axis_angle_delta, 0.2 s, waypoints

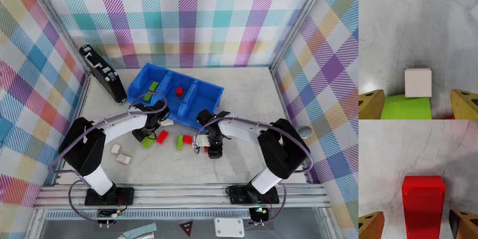R 207 -152 22, -4 -3 -100, 100 4 -4, 65. L 285 171 59, 26 28 -92, 72 -69 -1, 64. Camera -109 -2 852, 50 1 -87, -1 -100 -1

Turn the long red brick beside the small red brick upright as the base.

right position: 0.6 0.5 -0.7; rotation: 0.70 -0.71 0.00 2.3; gripper: 6.4
left position: 1.0 0.1 -1.2; rotation: -0.67 -0.65 -0.36 1.5; gripper: 6.5
